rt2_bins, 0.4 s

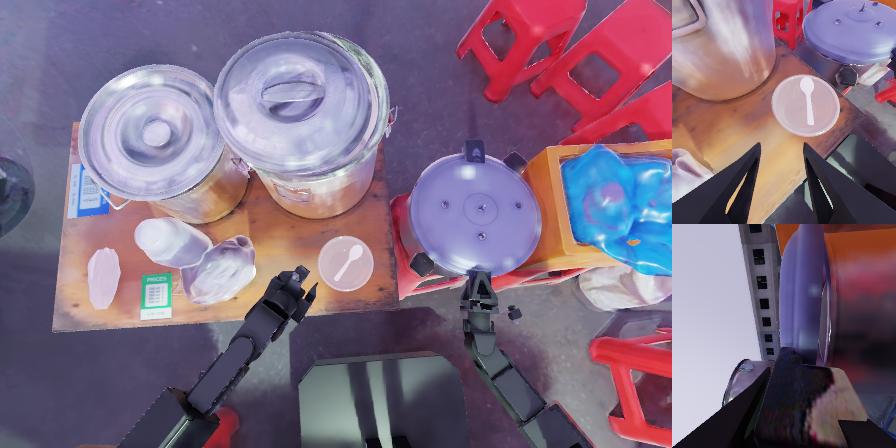R 431 -233 52, 99 -13 4, 5 3 -100, 37. L 448 204 142, 53 -46 -71, -65 -76 0, 48. Camera 358 131 1068, 23 -1 -97, -8 -100 -1

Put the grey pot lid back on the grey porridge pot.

0 128 127 127 128 129 128 63 128 128 128 128 128 128 132
